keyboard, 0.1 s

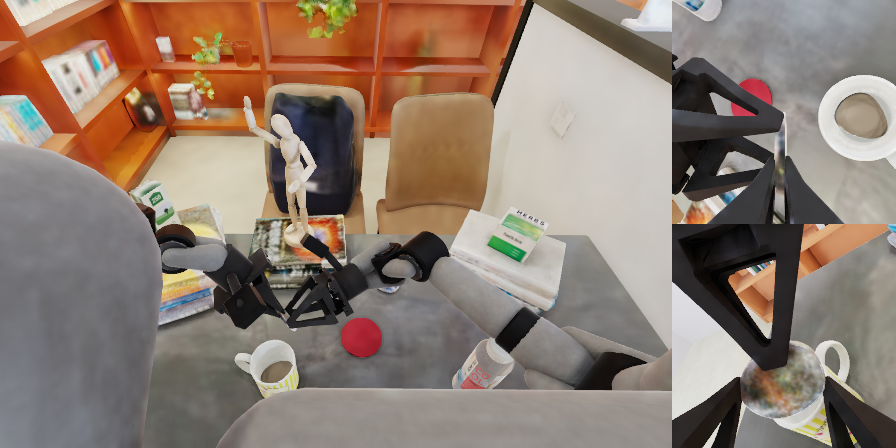R -70 514 279, -86 23 -46, -22 64 73, 51. L -94 495 279, 58 80 -17, -74 42 -53, 5. Base. Camera 675, 0 72 69, 100 -1 0

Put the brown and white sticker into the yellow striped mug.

R> r1 z18 L> x5
